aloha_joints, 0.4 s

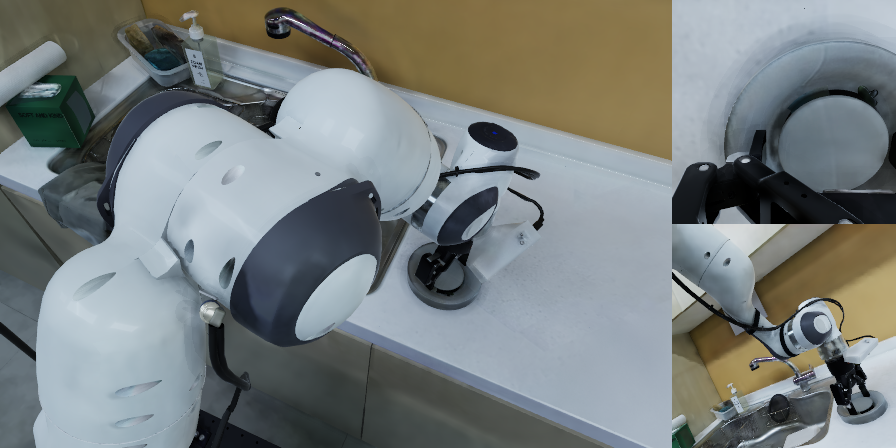R joints -23 19 1 -121 1 141 -84, 538 -212 298, 0 0 -100, -87 49 0, 88. Camera -5 -221 1068, 58 25 -78, 40 -92 0
[-0.396, 0.339, 0.021, -2.112, 0.022, 2.453, -1.460, 1.00]

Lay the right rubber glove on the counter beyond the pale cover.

[-0.396, 0.306, 0.021, -2.105, 0.022, 2.413, -1.459, 1.00]
